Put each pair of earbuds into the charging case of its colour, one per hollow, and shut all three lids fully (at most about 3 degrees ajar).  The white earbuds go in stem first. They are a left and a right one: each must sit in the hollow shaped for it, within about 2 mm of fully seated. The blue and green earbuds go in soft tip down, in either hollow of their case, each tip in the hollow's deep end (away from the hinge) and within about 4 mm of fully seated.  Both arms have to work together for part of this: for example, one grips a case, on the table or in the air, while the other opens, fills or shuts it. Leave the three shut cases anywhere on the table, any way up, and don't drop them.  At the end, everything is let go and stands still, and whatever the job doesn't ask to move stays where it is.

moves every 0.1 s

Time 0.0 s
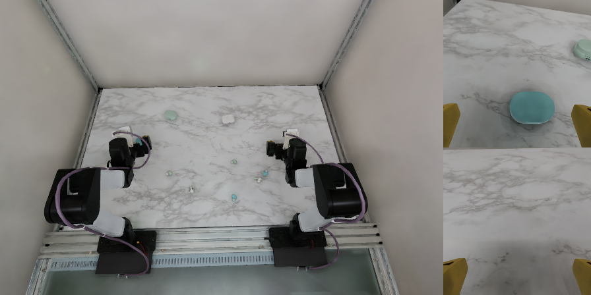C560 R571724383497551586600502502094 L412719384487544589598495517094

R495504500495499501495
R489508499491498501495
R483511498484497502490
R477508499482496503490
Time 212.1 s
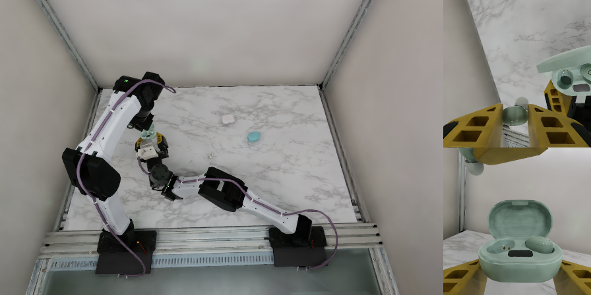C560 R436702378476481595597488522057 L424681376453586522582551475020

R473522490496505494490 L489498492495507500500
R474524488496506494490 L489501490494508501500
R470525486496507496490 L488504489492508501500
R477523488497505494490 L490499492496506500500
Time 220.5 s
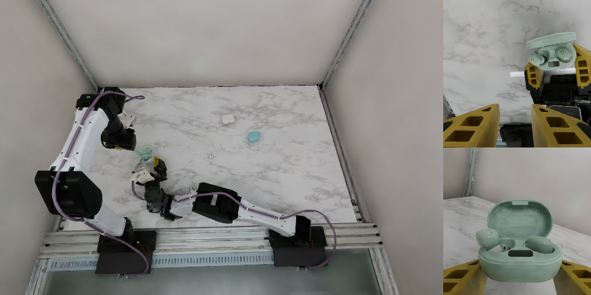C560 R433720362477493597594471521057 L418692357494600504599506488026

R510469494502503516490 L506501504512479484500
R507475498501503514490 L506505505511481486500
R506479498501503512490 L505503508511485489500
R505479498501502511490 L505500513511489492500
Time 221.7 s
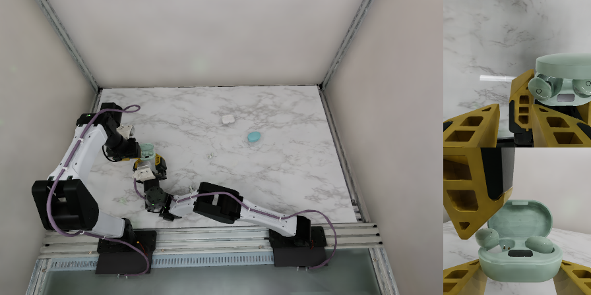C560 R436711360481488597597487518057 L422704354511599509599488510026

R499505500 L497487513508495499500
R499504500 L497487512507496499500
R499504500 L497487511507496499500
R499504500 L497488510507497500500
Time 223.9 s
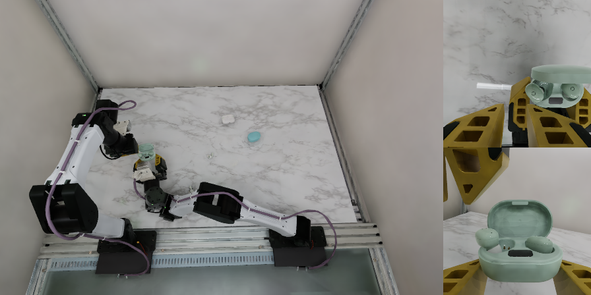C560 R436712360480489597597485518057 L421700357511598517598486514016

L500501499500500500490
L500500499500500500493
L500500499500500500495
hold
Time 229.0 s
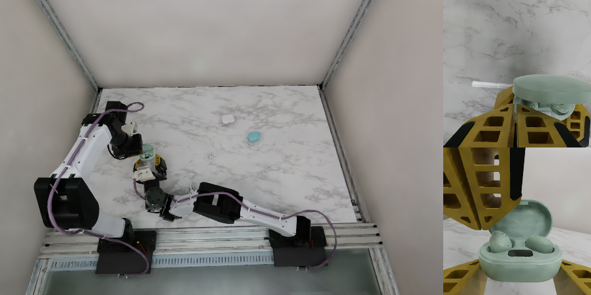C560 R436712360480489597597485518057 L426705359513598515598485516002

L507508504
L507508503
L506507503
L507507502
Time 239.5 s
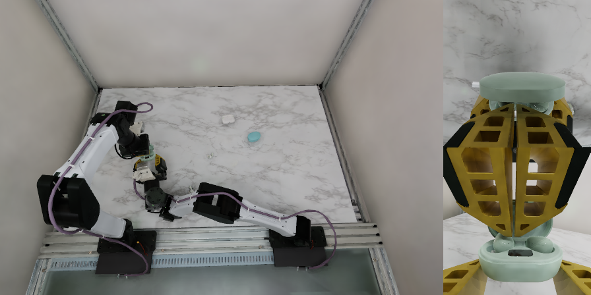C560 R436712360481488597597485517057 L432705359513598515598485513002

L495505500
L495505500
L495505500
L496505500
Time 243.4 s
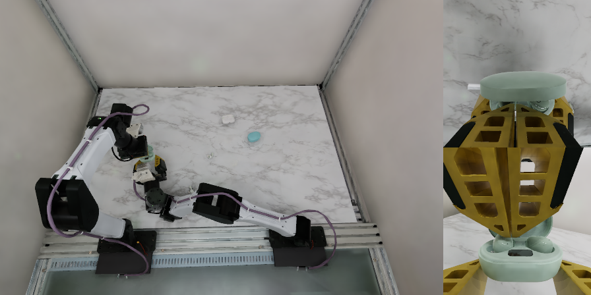C560 R435713360479489597597483519057 L431706358517597516597481512001

R501497500 L492504502500498503500
R500497500 L491504502500498504500
R500497500 L491504502500498504500
R500497500 L491504502500498504500
R500498501 L491504502500498504500
R500498501 L491504502500498504500
R500498500 L491504502500498504500
R499498500 L491504502500498504500
R500498500 L491504502500498504500
R500498500 L490503502500498504500
R499498500 L490501502500498504500
R499498500 L490500502500498504500
R499498500 L490499502500498504500
R499498500 L489498502500498504500
R499498500 L489497502500498504500
R499498500 L489496502500498504500
R500498500 L489495502500498504500
L489494502500498504500
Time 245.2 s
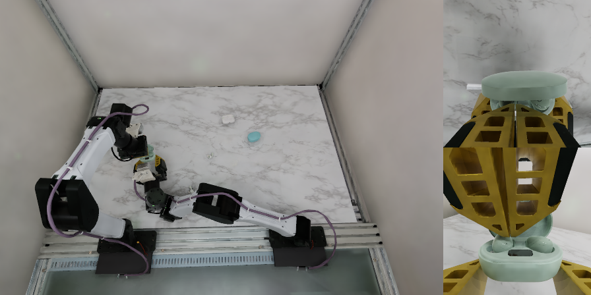C560 R435713360480489597597484518057 L431706358518597516597480512001

R500498500 L490493503500498504500
L492489503500498504500
L493485504500499504500
R496500500 L497481504500499503500
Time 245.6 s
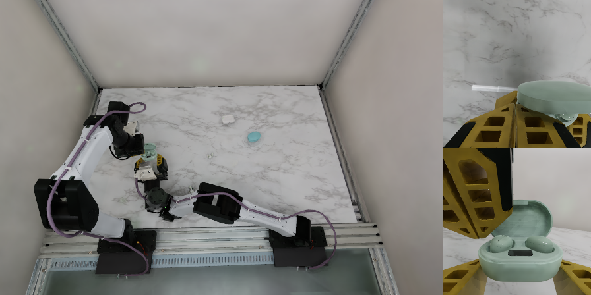C560 R438710360485487598599492514057 L427704360512598518598485514001

R492508500500496493490 L507477502
R490518500499496489490 L510483499498501498500
R489525499499495487490 L513487500498501496500
R489528499498496486490 L513490500499501495500
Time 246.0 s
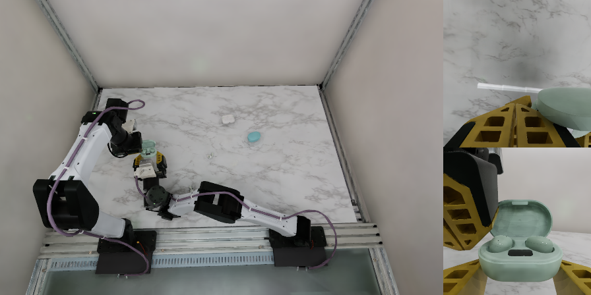C560 R438706360485485598599496515057 L425702359508598516598490515001

R491528500498497486490 L514489502500501494500
R492527500498497487490 L516489503501501493500
R494526500498498488490 L517489503501501493500
R497524500498500490490 L516491502501502493500
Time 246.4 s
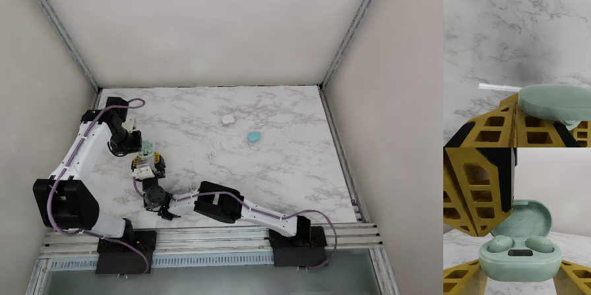C560 R435707360480486597598490519057 L426700360508598517598490515001

R500522500498501493490 L514494500500501494500
R502520500498502495490 L509497499499500495500
R503517500499502496490 L506499499499500497500
R503511500 L503499499
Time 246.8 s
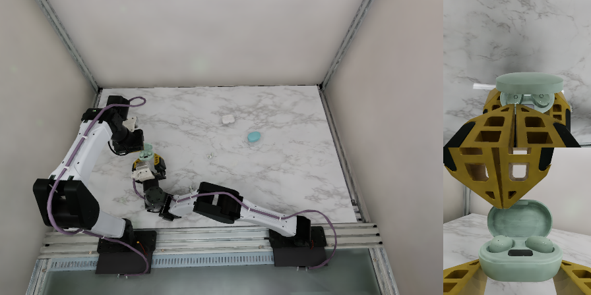C560 R435712360479488597597485519057 L428699360512598517598485514001

R503504500
R503499500
R503497500
R503497500
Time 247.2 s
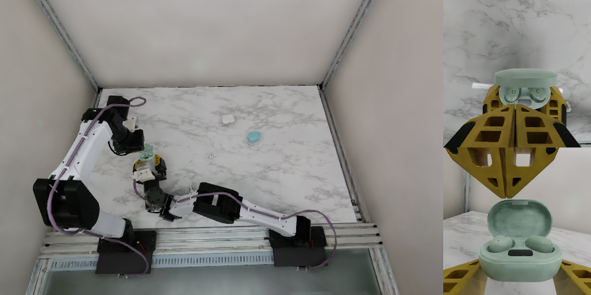C560 R435713360479489597597484519057 L429699360513598517598485514001

R502497500
R502496500
R501496500
R501496500
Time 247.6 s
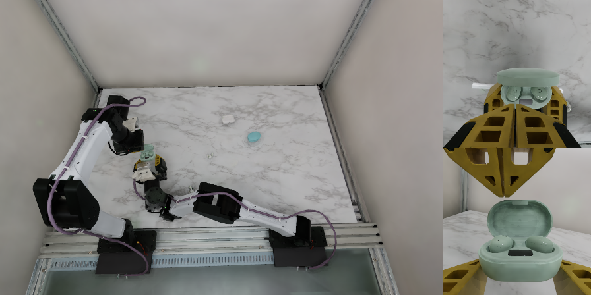C560 R436713360481489597597484518057 L429699360513598517598485514001

R500497500
R500497500
R500498499
R500498500
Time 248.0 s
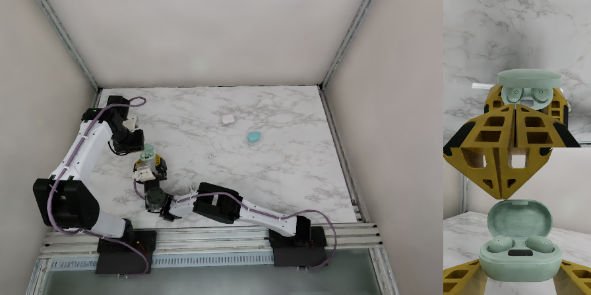C560 R436712360481489597597485517057 L429699360513598517598485514001

hold
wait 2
L504494504
L510489508500500501500
L507489515
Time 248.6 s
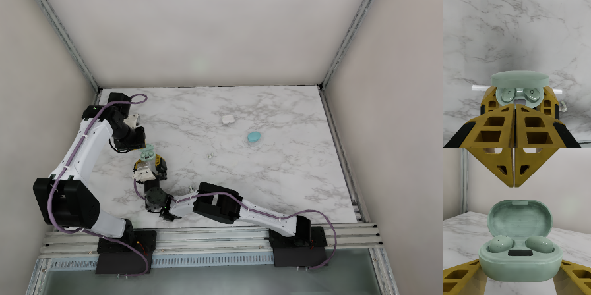C560 R436712360481488597597485517057 L430697361513597518598484513001

L501494517498498501500
L495503521496498501500
L493508524496498501500
L493515521497498501500
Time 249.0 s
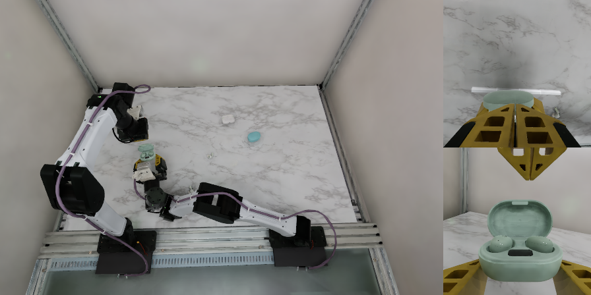C560 R436712360481488597597485517057 L432695370513598517598484513001

L494520515
L496519505
L498519499
L498517493
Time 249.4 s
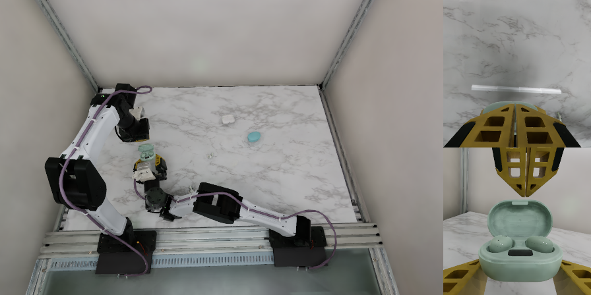C560 R436712360481488597597485517057 L431699371513598515598485514001

L498512488
L498503488
L499498485503499501500
L499497489503499501500
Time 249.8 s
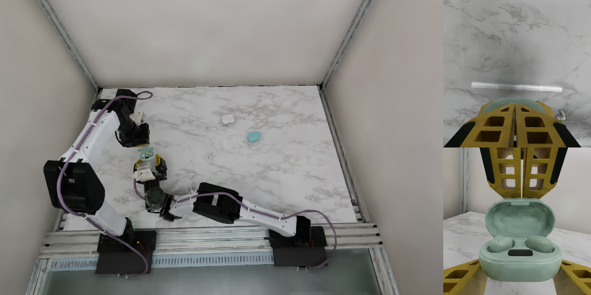C560 R436712360481489597597485517057 L431702367513598513598485514001

L499499490
L498501490
L498502489
L498502489
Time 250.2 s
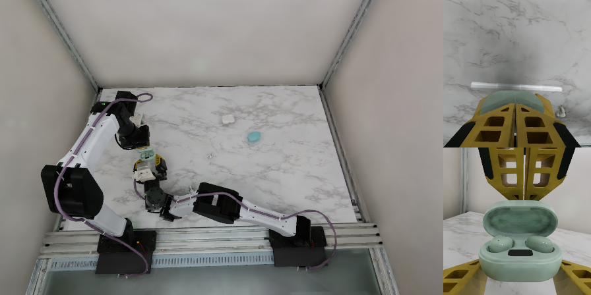C560 R436712360481489597597485517057 L432701365513598514598485514001

L498502489
L498503488
L498503491
L498502495
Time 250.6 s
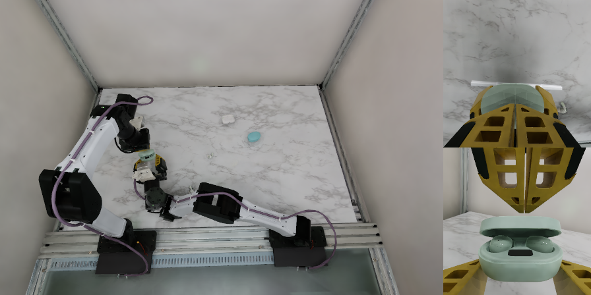C560 R436712360481489597597485517057 L433701362513598513598485514001

L497502498
L497502499
L497502499
L497502499
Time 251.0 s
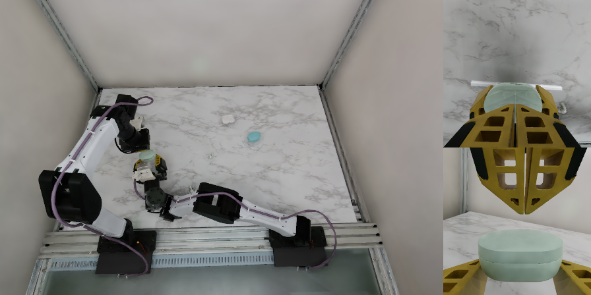C560 R436712360481489597597485517057 L433701361513598514598485514001

L497501499
L498500500
hold
hold
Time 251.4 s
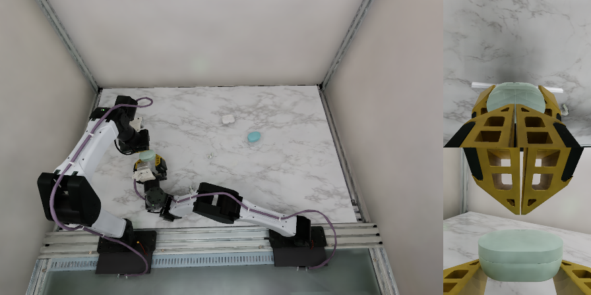C560 R436712360481489597597485517057 L432701361512598515598486515001

hold
hold
hold
L501489508501500498540
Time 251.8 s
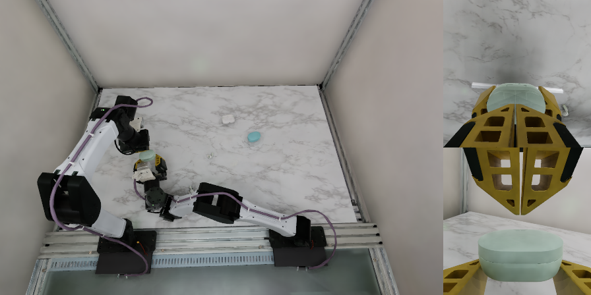C560 R436712360481489597597485517057 L432701361512598516598486515001

L501478516503500495540
L508472528507501490525
L515473535509502485505
L516486527505503485500
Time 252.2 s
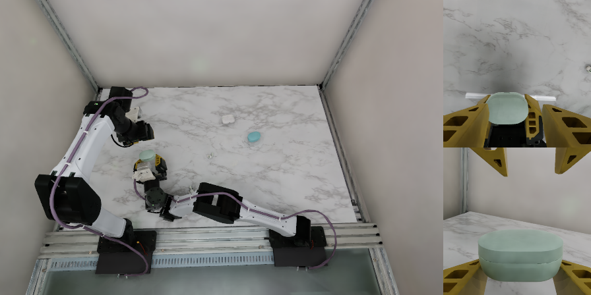C560 R436712360481489597597485517057 L433693368517595525597479514044

L521488531507505483500
L524483538511506481500
L521483534511505483500
L522479538514507482500
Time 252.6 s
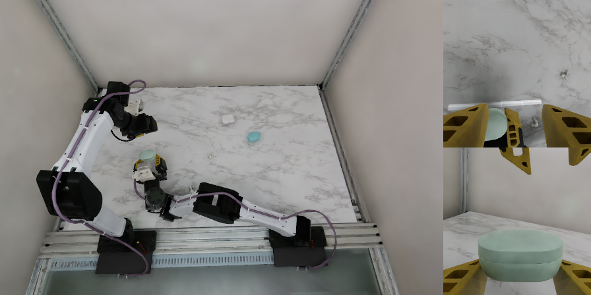C560 R436712360481489597597485518057 L437690375530590531593466510045

L524476540515508480500
R510493508500500499490 L525470545518509478500
R521487516500500497490 L526466546520511477500
R519485514 L520472535516509482500
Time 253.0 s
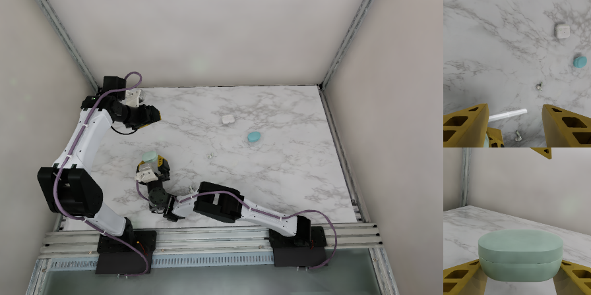C560 R439714361479491597596479519057 L442685384545579541587450501045

R524474520500501502490 L518472531515510484500
R528471521500500503490 L516472528515510485500
R534473520499500501490 L516470529516510485500
R524478515 L513476525514509488500
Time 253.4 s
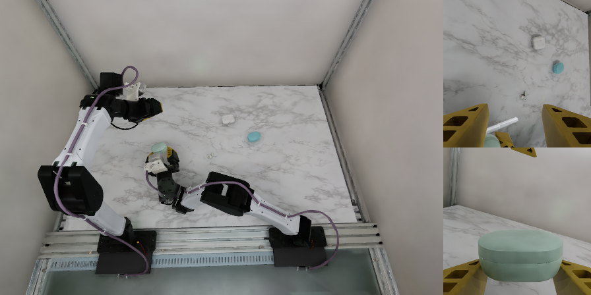C560 R449708367480492598596476518057 L446679389555569547581441491045

R525480515500500503490 L512474524514510488500
R528485514499499501490 L512472524515510487500
R537487515498499499490 L512469525517511487500
R528484514 L510473521515510489500
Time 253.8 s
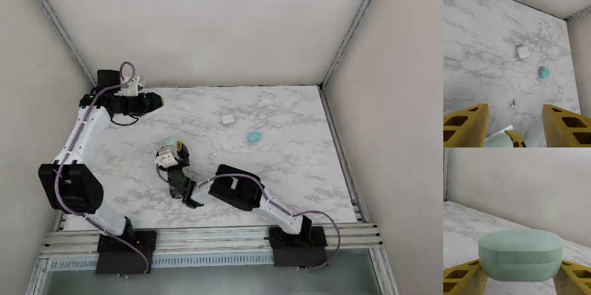C560 R458705372479494598594473518057 L448675393563559550574436482045

R528482516499500503490 L508479517511508492500
R529486516499499502490 L505485513508506494500
R536491517497499500490 L503488512507505496500
R527492515 L502490511506505496500
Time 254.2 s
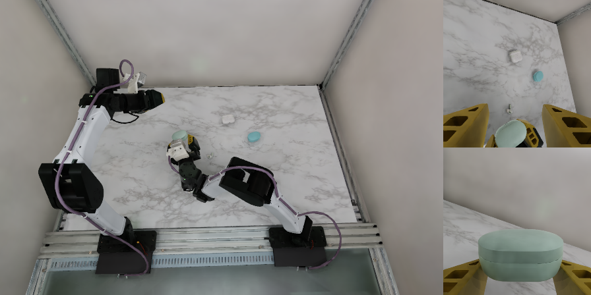C560 R469703377479497598594471519057 L449672394566555550572434477045

R527491518498501502490 L502491511506505497500
R528493518497500501490 L502493508505504497500
R535497520495500499490 L502495504503503498500
R528495516496500501490 L501497501502502499500
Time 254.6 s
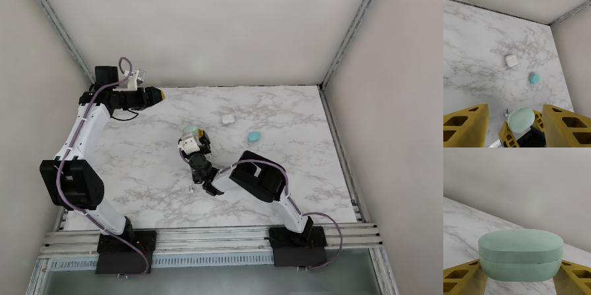C560 R479702383480501598593469520057 L450670397570551550569433472045

R528495519496501502490 L500498501
R527499519495500501490
R533503522494500500490
R526501517495500501490
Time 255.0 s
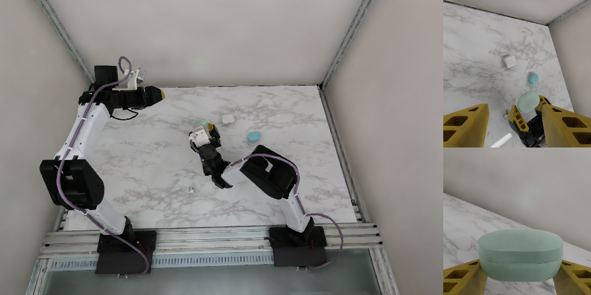C560 R488703390480507598592468521057 L450670397570550550569434471045

R528501518494501502490
R528502517493500502490
R533504520492500502490
R526501516494501503490
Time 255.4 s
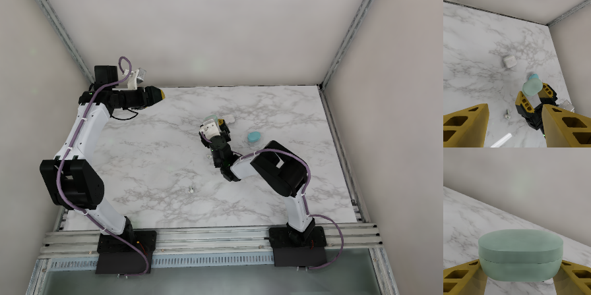C560 R498704396481515597592468523057 L450670397570550550569434471045

R529503515493502503490
R530506512492501504490
R535507513491501504490
R529503512493502504490
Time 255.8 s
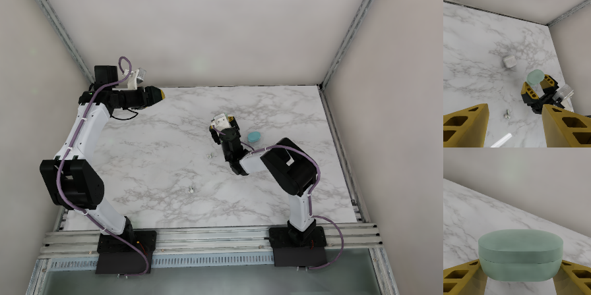C560 R508707400482524596592471524056 L450670397570550550569434471045

R530505513493503504490
R529508512492502505490
R534511513490502505490
R528507511492503505490
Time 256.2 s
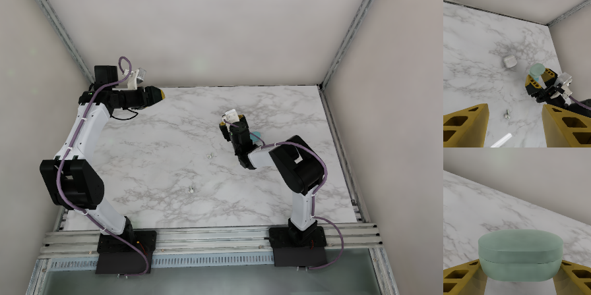C560 R518711405484533593593475525056 L450670397570550550569434471045

R529507512492504506490
R528509514491503507490
R531511518490503507490
R525504517494504507490
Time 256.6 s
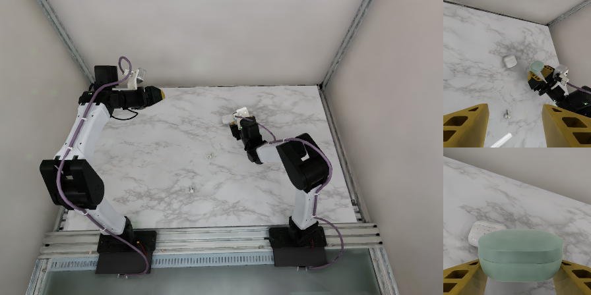C560 R529718408486544589595480525056 L450670397570550550569434471045

R522501523495504507490
R519503527495504508490
R522507533494504509490
R519511527494504507490
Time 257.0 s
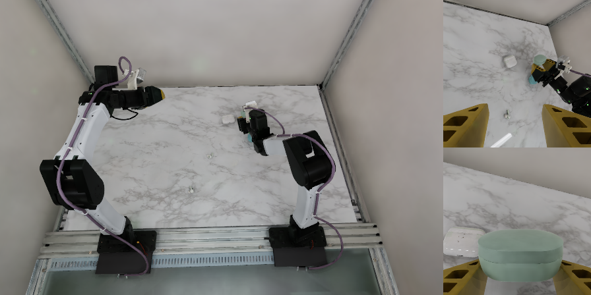C560 R537718414486548587597488523056 L450670397570551550569434471045

R522523524492504506490
R521528523490504506490
R521526526491504507490
R522525525493504507490
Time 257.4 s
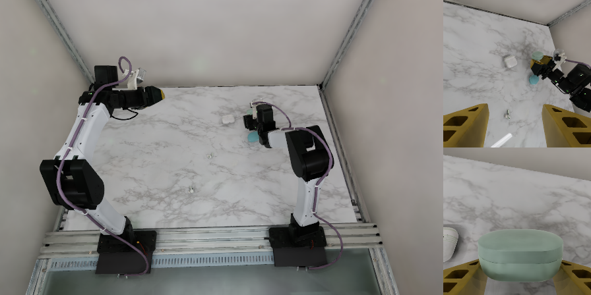C560 R544724420486556582598495520056 L450670397570551550569434471045

R520523521494504506490
R515522518495503506490
R511519516496503505490
R507513514498502504490
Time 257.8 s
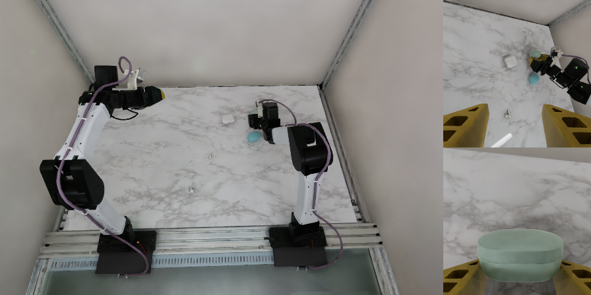C560 R549730423485560579598500519056 L450670397570551550569434471045

R505512512499503503490
R503512511500502502490
R503514512
R504514512501503501490
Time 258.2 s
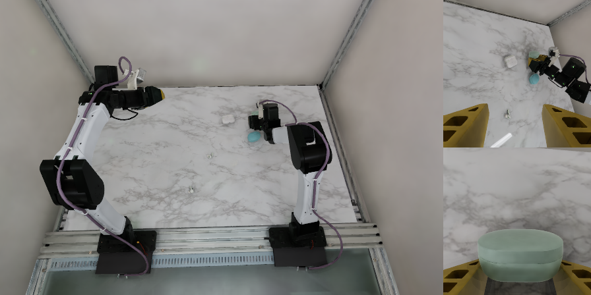C560 R549733422484562577598502519056 L450670397570551550569434471045

R505512513502503501490
R505509515503503501490
R505506516504503502490
R505505515504503501490
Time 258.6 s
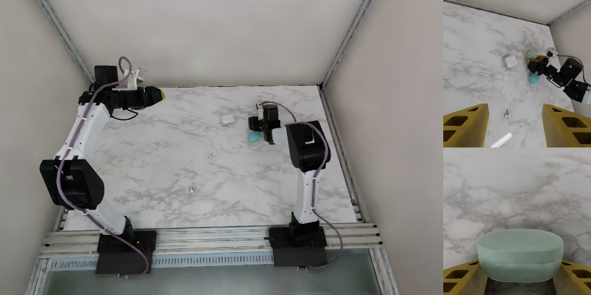C560 R549735423484562576598502519056 L450670397570551550569434471045

R505505514503503501490
R505505513503503501490
R505505512503503501490
R504505512503503500490
R504505512502503500490
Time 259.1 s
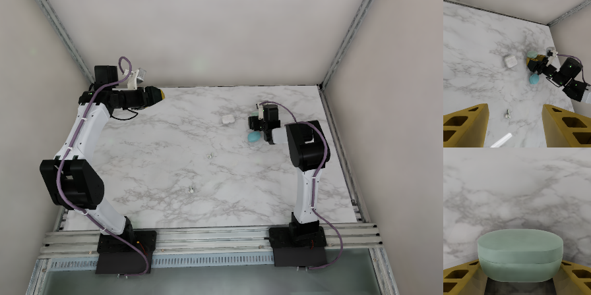C560 R549735424483561578598503519056 L450670397570551550569434471045

R504505509502503500490
R505505504
R504505501
R503505499
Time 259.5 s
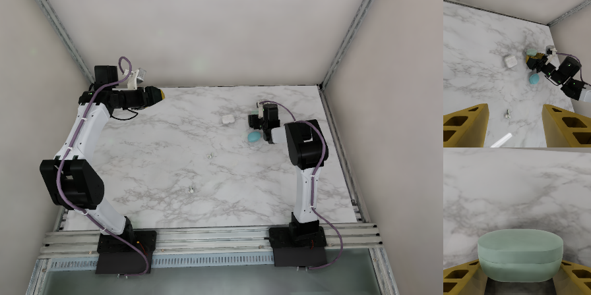C560 R549735426484559579598503518056 L450670397570551550569434471045

R503505498
R502505498
R502505498
R502505497
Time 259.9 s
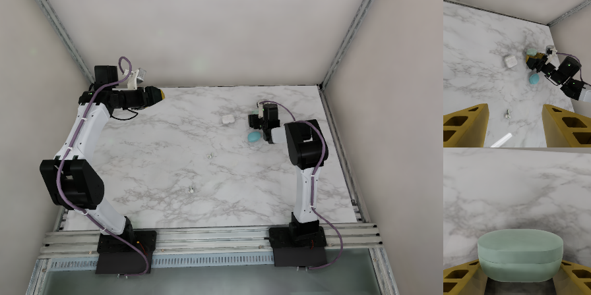C560 R550735427484558580598503517056 L450670397570551550569434471045

R502505497
R501505497
R501504497
R501505497
R501504497
R501503497498500500526
R501501497498500500526
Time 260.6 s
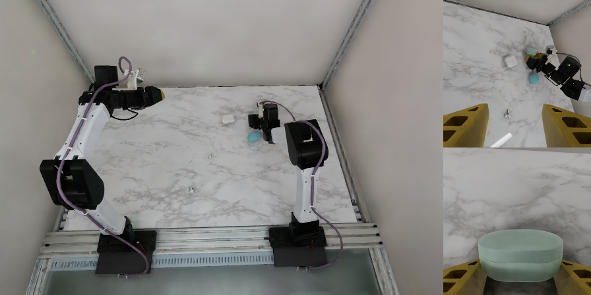C560 R550735427485558580599503517069 L450670397570551550569434471045

R501501497498500500524
R501500497
R501495491
R502489486
